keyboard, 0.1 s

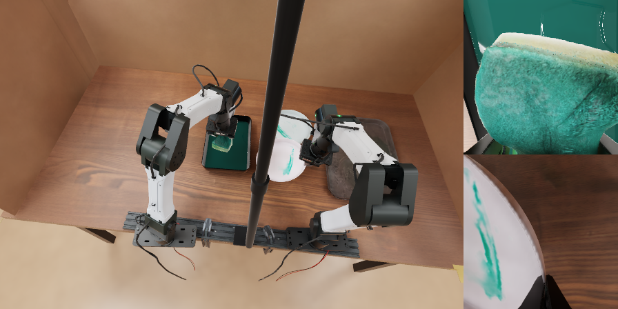R 283 756 425, -10 99 9, 95 12 -30, 2. L -12 767 547, 6 99 14, 98 -3 -20, 49. Camera 870, 2 86 52, 100 -2 0

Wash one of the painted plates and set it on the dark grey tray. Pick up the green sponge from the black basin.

R> a6 r1 w2 i1 x2 L> a4 r8 s1 i1 x42
